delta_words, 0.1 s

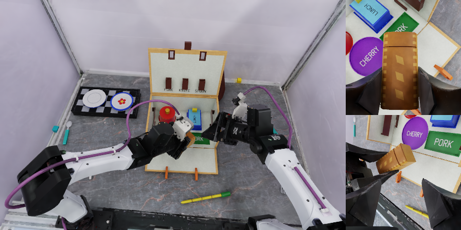R 149 676 365, -61 56 56, 75 63 19, 70. L 42 752 371, 64 54 54, 64 1 -77, 50. Camera 884, 1 83 55, 100 -2 0

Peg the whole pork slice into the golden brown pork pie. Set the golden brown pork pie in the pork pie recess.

R right 27 down 4 near 28 tipnear 1 ccw 3 tipright 9 open 1 L right 35 down 5 away 14 tipaway 1 cw 16 tipright 3 close 43
